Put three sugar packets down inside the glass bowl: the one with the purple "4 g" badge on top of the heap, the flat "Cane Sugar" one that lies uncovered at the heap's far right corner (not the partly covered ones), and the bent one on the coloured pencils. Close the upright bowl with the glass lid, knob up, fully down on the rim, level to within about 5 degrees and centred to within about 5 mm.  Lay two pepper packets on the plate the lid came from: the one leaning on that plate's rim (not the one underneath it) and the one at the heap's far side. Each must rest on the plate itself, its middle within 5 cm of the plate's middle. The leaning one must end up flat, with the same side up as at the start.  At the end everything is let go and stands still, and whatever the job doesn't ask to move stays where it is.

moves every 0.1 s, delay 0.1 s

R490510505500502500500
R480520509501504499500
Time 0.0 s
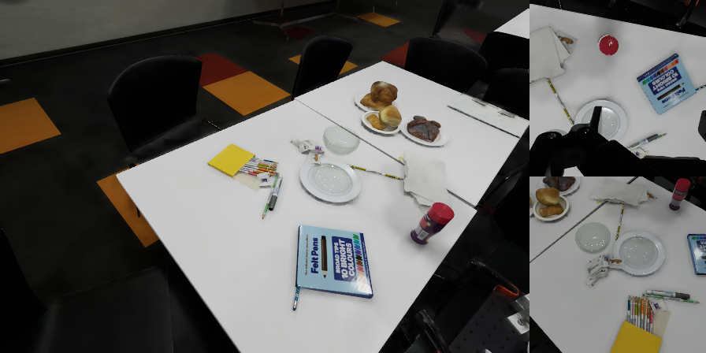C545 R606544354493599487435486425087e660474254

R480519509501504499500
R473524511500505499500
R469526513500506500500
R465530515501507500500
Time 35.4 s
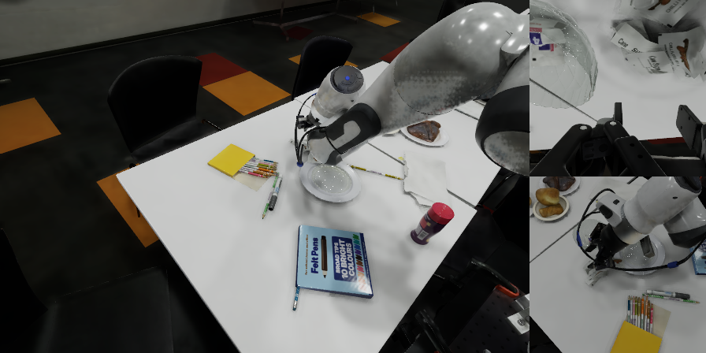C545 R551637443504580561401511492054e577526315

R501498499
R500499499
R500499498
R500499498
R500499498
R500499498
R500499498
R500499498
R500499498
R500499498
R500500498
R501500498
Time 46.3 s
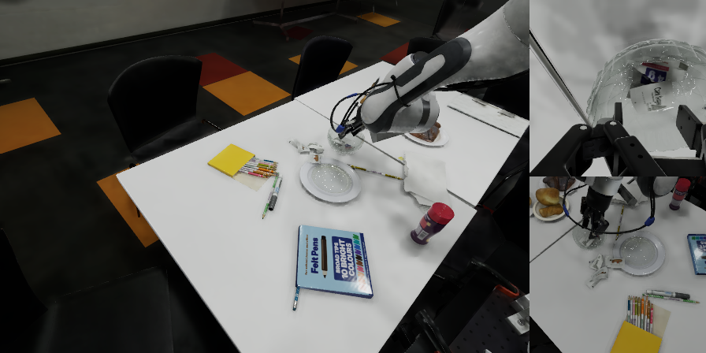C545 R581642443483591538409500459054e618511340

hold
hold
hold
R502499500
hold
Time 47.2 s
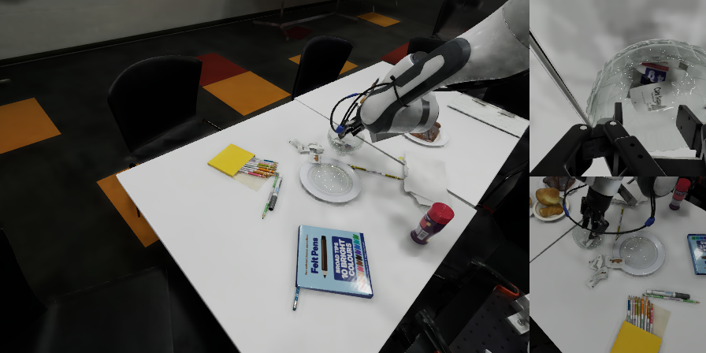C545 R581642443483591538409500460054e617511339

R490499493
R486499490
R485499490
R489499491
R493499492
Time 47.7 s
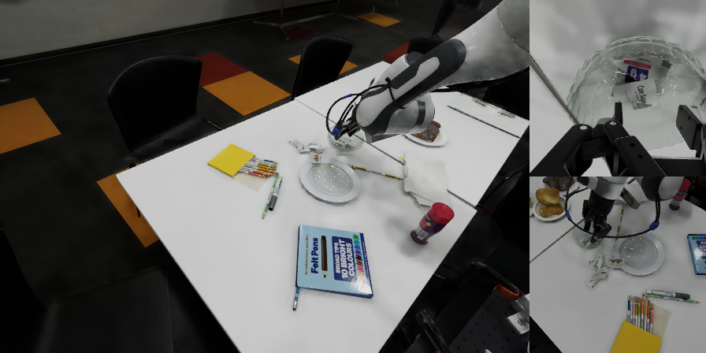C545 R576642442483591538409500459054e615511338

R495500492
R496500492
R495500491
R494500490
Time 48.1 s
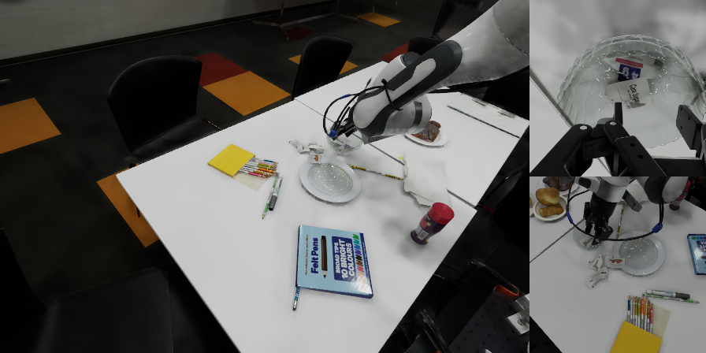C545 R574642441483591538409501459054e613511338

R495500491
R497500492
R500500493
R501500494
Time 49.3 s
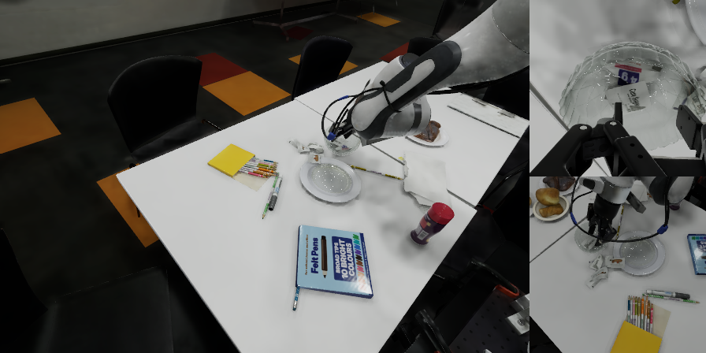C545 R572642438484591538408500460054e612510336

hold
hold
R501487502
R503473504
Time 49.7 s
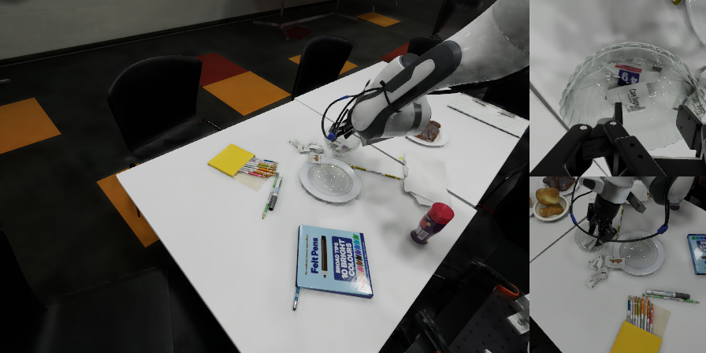C545 R572642438483591538408500460054e612509335

R502461492495503499481
R501454477489507497481
R496465461484511496483
R490477450483513496493
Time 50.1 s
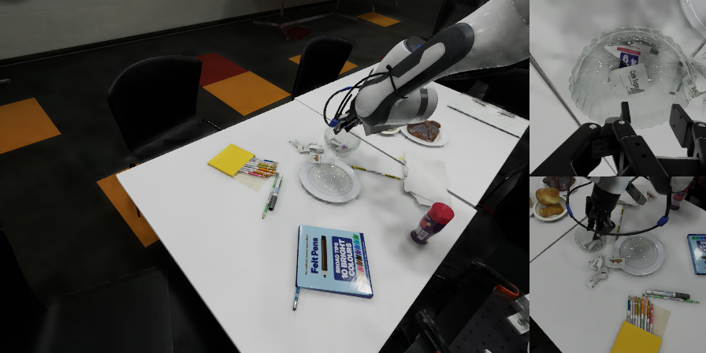C545 R572631436486593533407499463035e611503331

R489490450484513496500
R490499450484514495500
R492502452484514495500
R494501457485514495500
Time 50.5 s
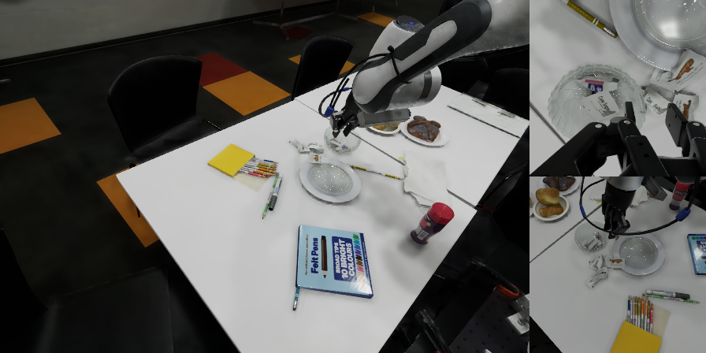C545 R566629421492598519404497474035e608497323

R495499462486513495500
R496498467488512495500
R497498473490510496500
R498498478492509496500
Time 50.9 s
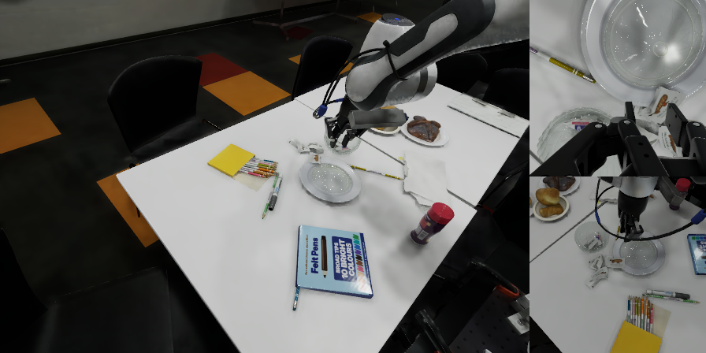C545 R563629410496600507401497484035e606495319

R499498483493508496500
R500498486494507497500
R500498489495506497500
R501497494496505498500
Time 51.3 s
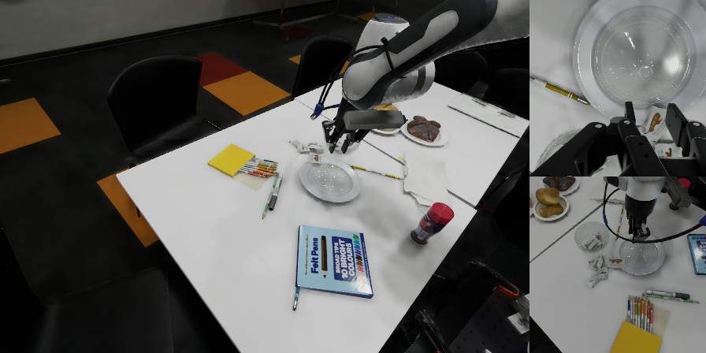C545 R562629405498600501401498489035e605495318

R500497495497504498500
R500497494498503498500
R499497493499503498500
R499498493499503498500
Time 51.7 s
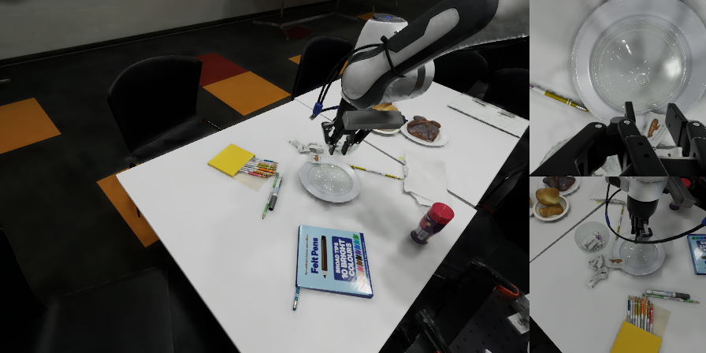C545 R561629403498600500401498489035e605494317

R501498494499503498500
R503497497499503498500
R504497499499503498500
R504497500499503498500
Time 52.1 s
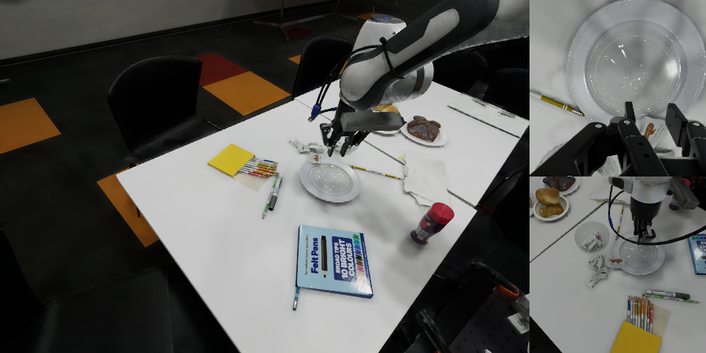C545 R560629402498600500401498489035e604494317

R504497500499503498500
R503498500
R502498500
hold
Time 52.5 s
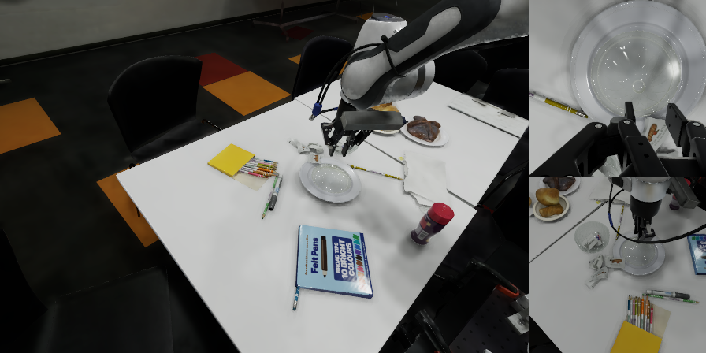C545 R561629401499600499400499492035e605494317

hold
R500500502
R500501502
R499501502
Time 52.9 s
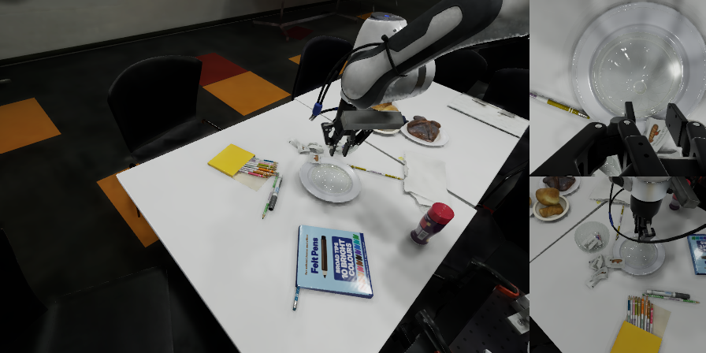C545 R561628401500600499400500492035e605494316

R499501502
R499501502
R499501502
R499501502
R500501501
R500502501
R500502501
R500502501
R500502501
R500502501
hold
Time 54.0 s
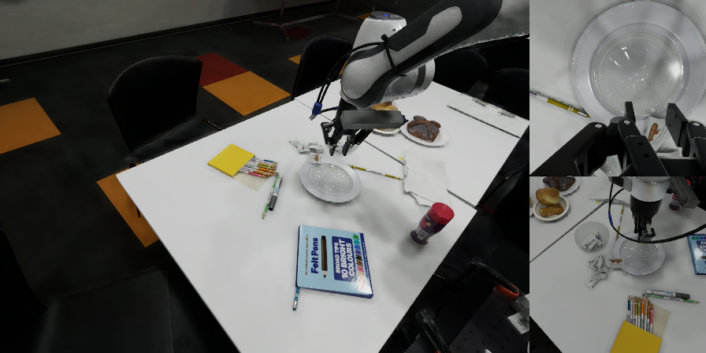C545 R561628402500600499400500492035e605494316

hold
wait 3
R501509499
R502517497
R502523496
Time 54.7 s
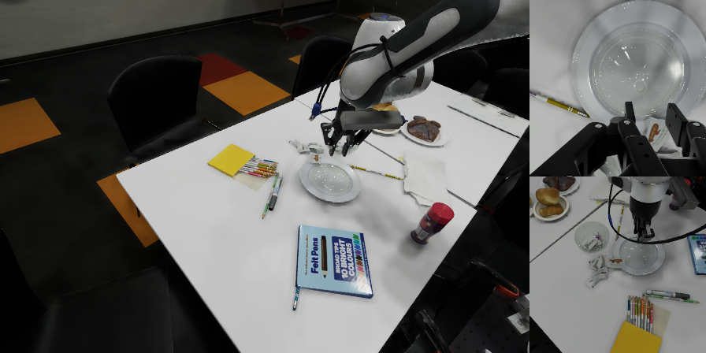C545 R562630401501600499400501492035e604495317

R501524497
R499522498
R497517497
R496512498501500503500
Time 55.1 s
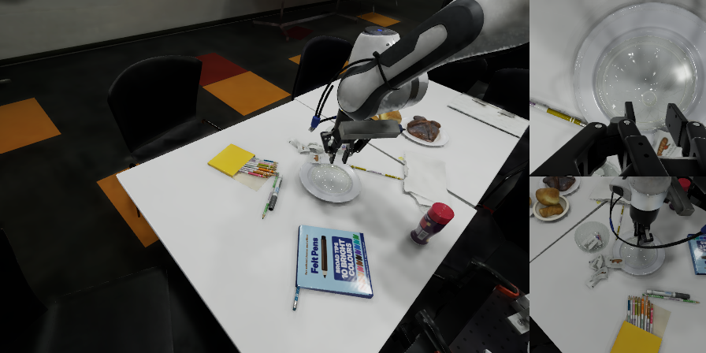C545 R563636401503600498400503492035e602497319

R496510497501500504500
R496509497501500504500
R497510497501500504500
R498510496501500503500
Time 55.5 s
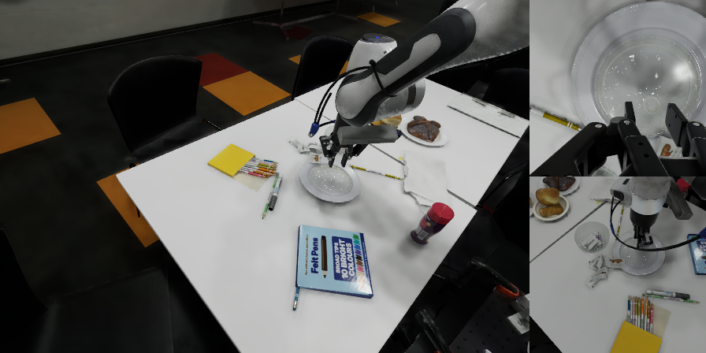C545 R563639401503600499400503492035e601499320

R497508496501500503500
R497505496501500504500
R496502496501500504500
R496501496501500504500
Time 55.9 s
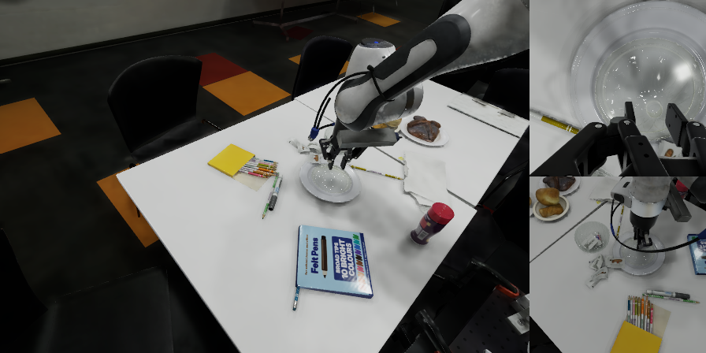C545 R563641401503600499400503492035e601499320

R497501496500500504500
R497501496500500503500
R499500496
R500499497
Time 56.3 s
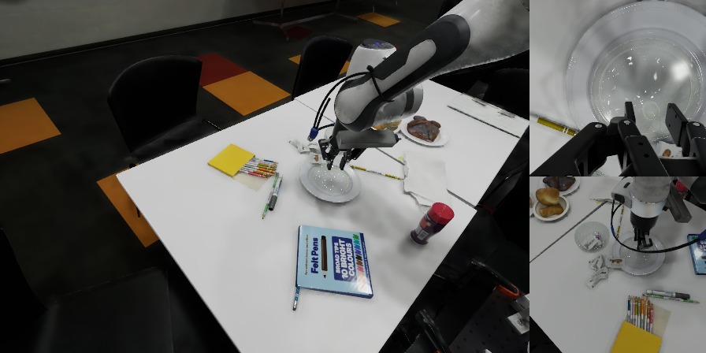C545 R563641400501600499400501492035e601499320

R500498497
R500497498
R500497498
R500497499
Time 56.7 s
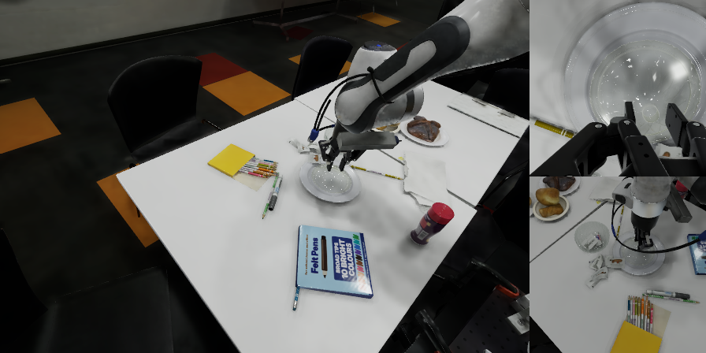C545 R563642400500600499400500492035e601499320

R500497499
R500498499
hold
hold
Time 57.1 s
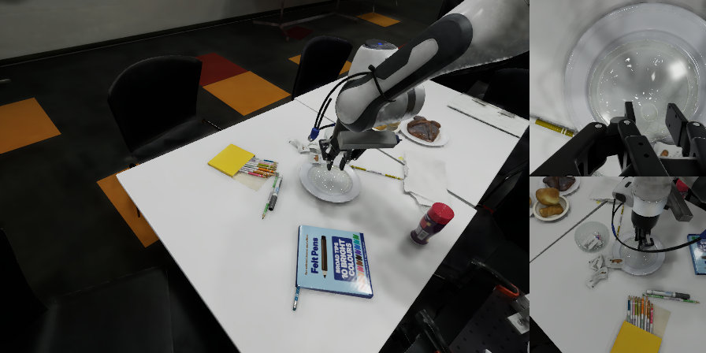C545 R562641400500600499400500492035e602499320

hold
hold
R500500500500500500464
R500500500500500500464
R500500500500500500467
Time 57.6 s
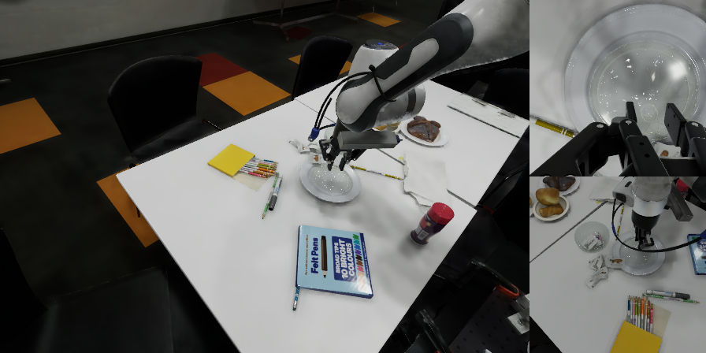C545 R562641400500600499400500492024e602499320

R500500500500500500476
R500500500500500500485
R500500500500500500486
R500500500500500500486
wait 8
R502492497
R504484494
R503466494
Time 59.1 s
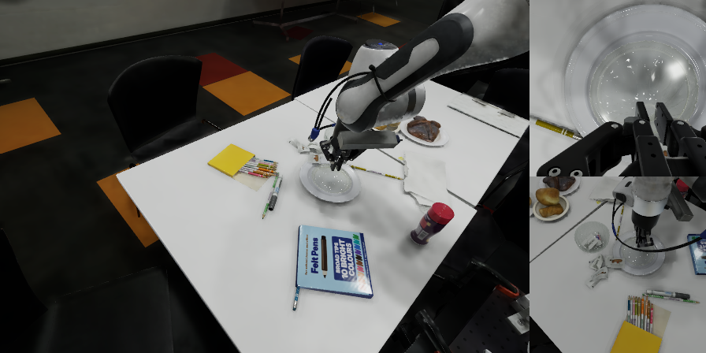C545 R563640399500600499400500492014e603497319

R503449496
R505440505
R509437514
R514456526
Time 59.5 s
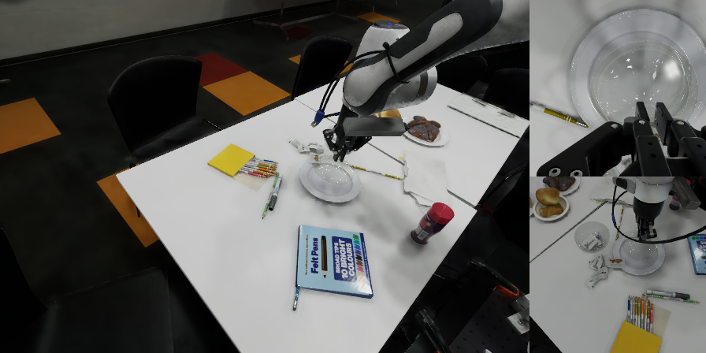C545 R562627400498600499400498492014e606492316

R517476538
R515493540
R515504546500499497490
R513509550500499497490
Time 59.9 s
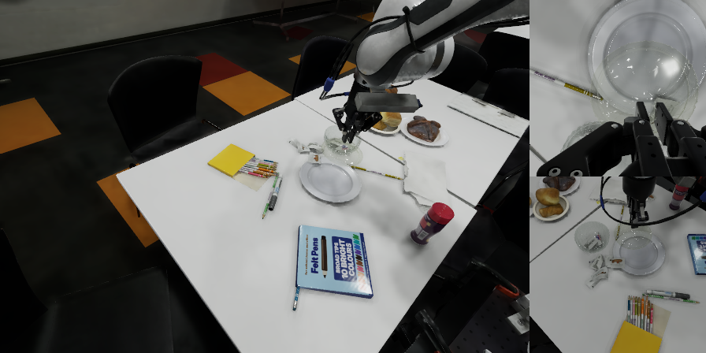C545 R568619408497600499400497492014e610491316

R509510548500499497490
R508511551
R507510552
R505509549
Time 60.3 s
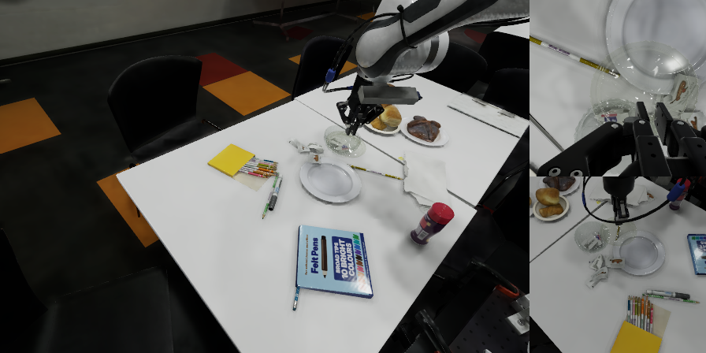C545 R573621420499600500400499492014e609496323

R504509546
R503509540
R501508535
R499507530
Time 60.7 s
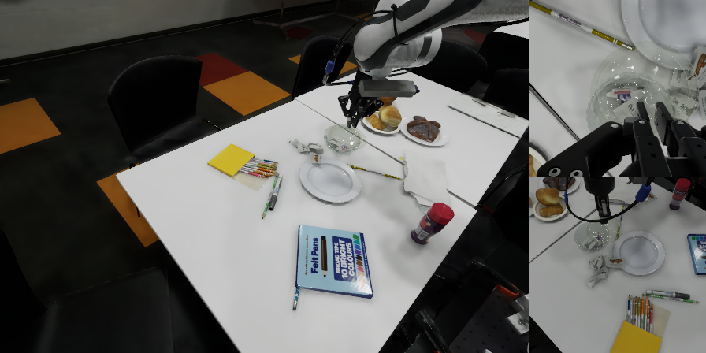C545 R576622430499600500400499492014e609502328

R498506526
R497505523
R497505520
R497505518
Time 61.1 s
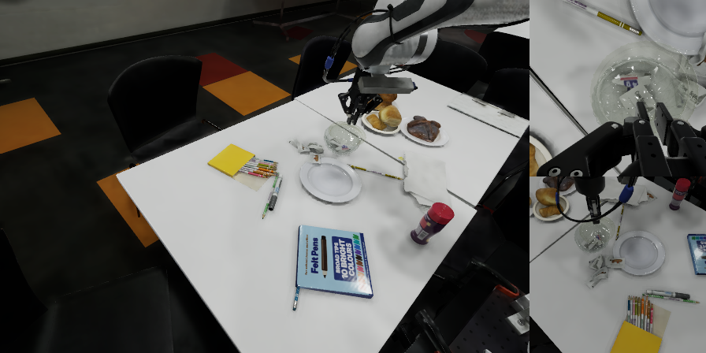C545 R577623435499600500400499492014e609505331

R498505517
R498505517
R497505515
R496504512
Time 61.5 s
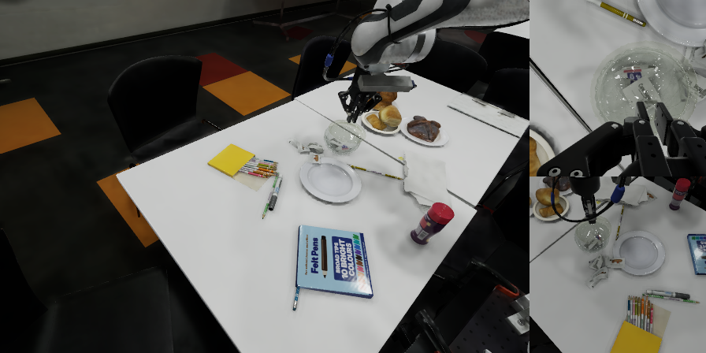C545 R578623438499600500400499492014e609507333

R496504510
R495504508
R495503507
R495503506
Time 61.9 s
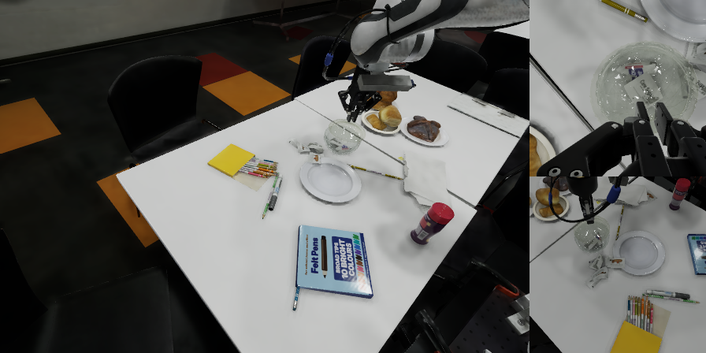C545 R578623439500600500400500492014e609509334

R496503506
R498502505
R499501504
hold
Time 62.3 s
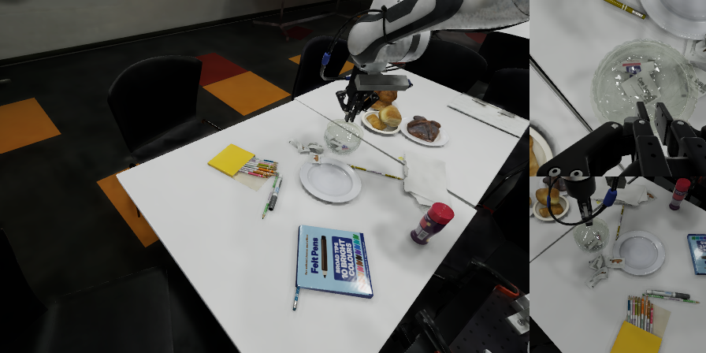C545 R577624440500600499400500492014e608510335

hold
hold
R501499498
R501499498
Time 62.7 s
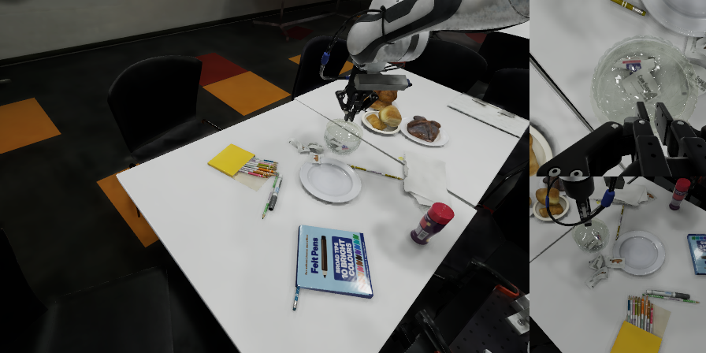C545 R577624440500600499400500492014e608511335

R501499498
R501499498
R501499498
R501499498
R501499498
R501499498
R501499498
R501499498
R501499498
R501499498
R501499498
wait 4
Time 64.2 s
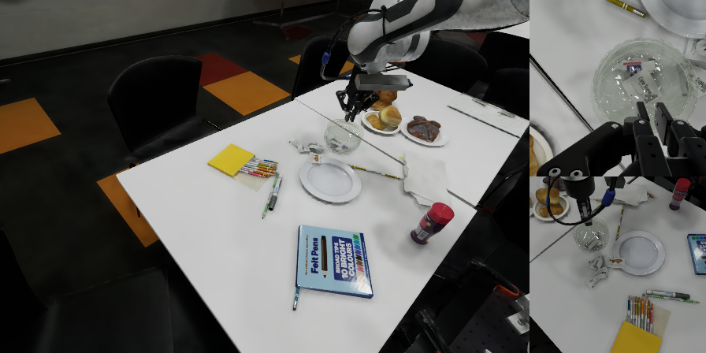C545 R577624440500600499400500492014e608511335

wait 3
R499505501
R500508501
R500510501
R500512502
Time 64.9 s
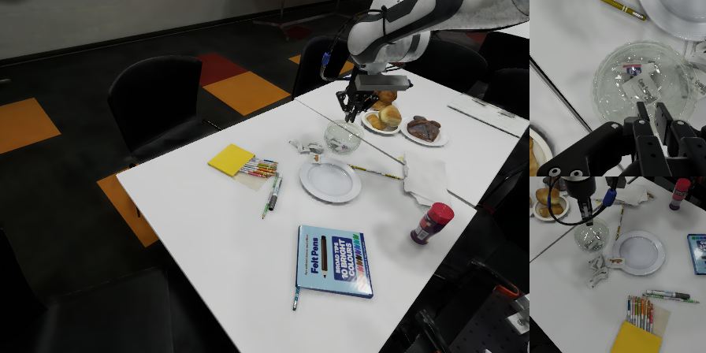C545 R577625439500600498400500492014e608510335

R499513504
R498514505
R497514506
R497512506
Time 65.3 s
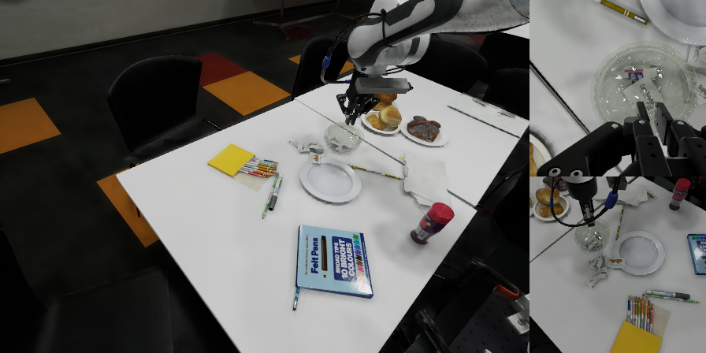C545 R578627438500600498400500492014e608511335

R497510507
R497508507
R497507507
R497507507
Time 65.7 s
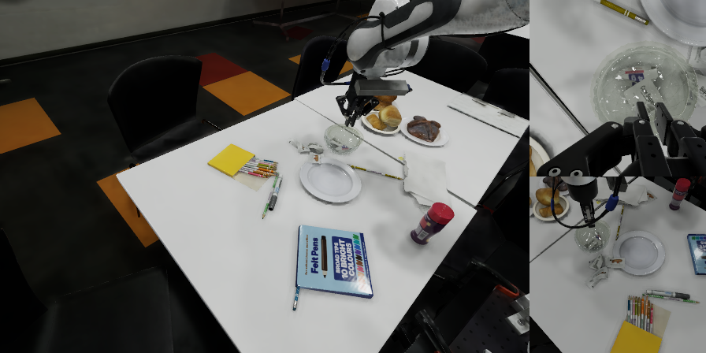C545 R578627438500600498400500492014e608511335

R497507507
R497506506
R497504505
R498503504
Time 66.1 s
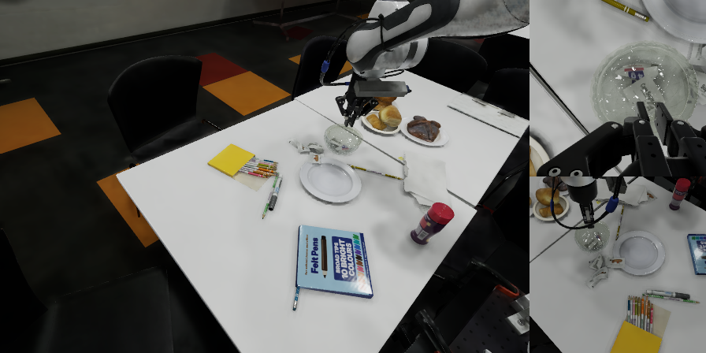C545 R577629439500600499400500492014e608512335

R498502503
R499501502
R499499502
hold
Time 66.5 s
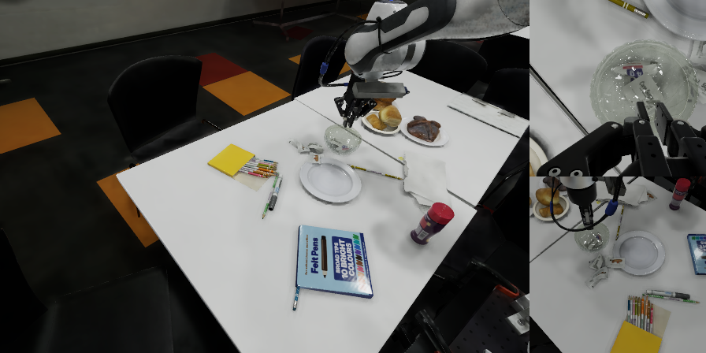C545 R577629440500600500400500491014e608513336

hold
hold
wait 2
R501499499500500500520
R501499499500500500520
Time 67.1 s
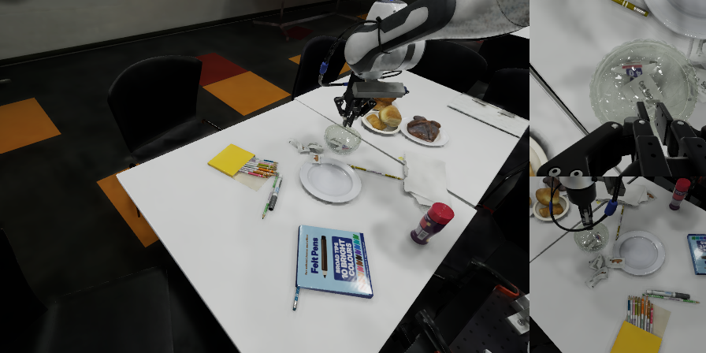C545 R577629440500600500400500491014e608513336

R500499499500500500520
R500500498499500500512
R501500498
R501501497
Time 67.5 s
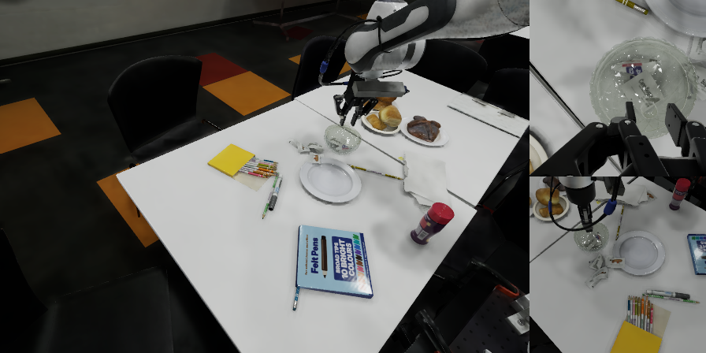C545 R577629441500600500400500492034e608513336

R501500497
R501500498
R500500498
hold
hold
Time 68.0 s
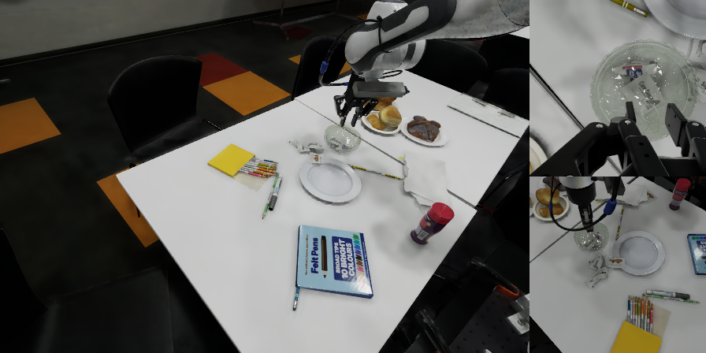C545 R577629440500600499400500492034e608513336

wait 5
R499487499
R498474498
R488477489500508499500
R479484480500516498500
R472500473500523496528
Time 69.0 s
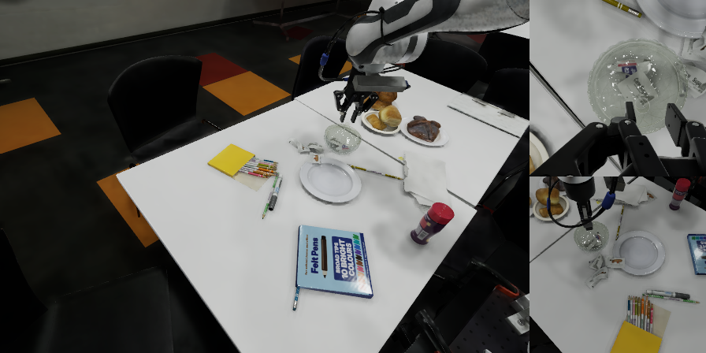C545 R574624439499600498400499496034e607511335

R469514468500526495528
R471522467500527495526
R473526469501527495517
R475527474501527496509
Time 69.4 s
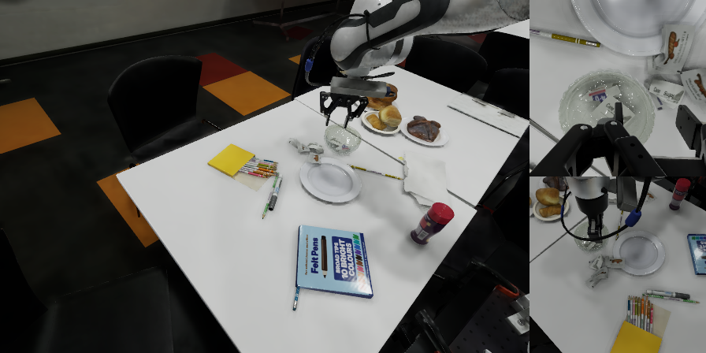C545 R562627430502600496402502520062e602511331

R478526479502526496500
R484521486503521497500
R487518490503518497500
R489515493503516497500
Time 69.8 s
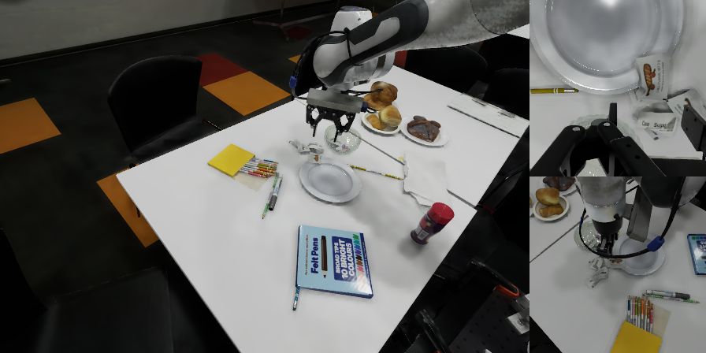C545 R555634423504600494408506540062e596514329

R490513495503515498500
R491511496503513498500
R492510498503511498500
R493509500504509498500
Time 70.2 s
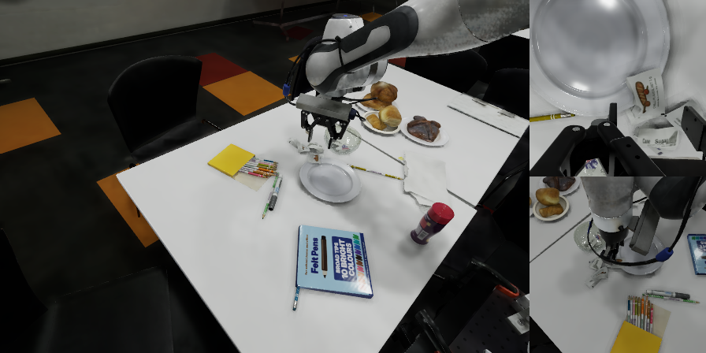C545 R552636419505600493414507550062e594515328

R494508501504507498500
R494508501504505499500
R493508501503503499500
R494508502503503499500
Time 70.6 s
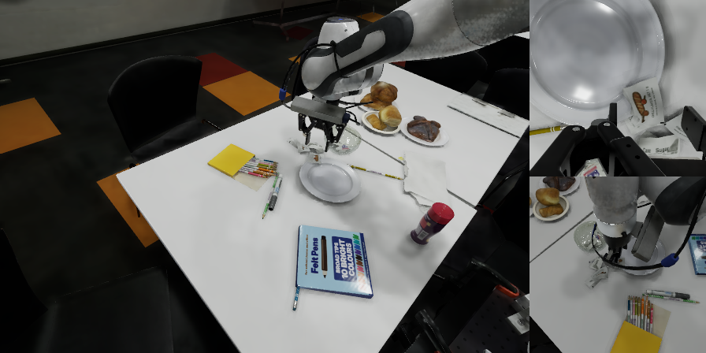C545 R550638418505600493416508553062e593516327

R496507504504503499500
R498505505504503500500
R499504506504502500500
R499504506503502500500
